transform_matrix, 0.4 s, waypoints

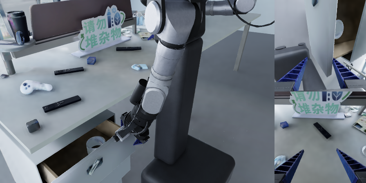R 247 -214 378, 81 14 -57, 16 -99 -2, 103. L -45 337 132, 44 6 -89, 90 -3 44, 76. Camera -506 823 754, 55 -66 -51, -76 -65 0
right matrix: 0.569 0.155 0.808 0.247 0.075 -0.988 0.137 -0.214 0.819 -0.018 -0.574 0.378; gripper: 0.103
left matrix: 0.002 0.897 0.442 -0.045 0.998 -0.031 0.058 0.337 0.065 0.441 -0.895 0.132; gripper: 0.076

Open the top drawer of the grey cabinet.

left matrix: -0.004 0.945 0.328 -0.107 0.997 -0.023 0.078 0.336 0.081 0.327 -0.942 0.136; gripper: 0.075
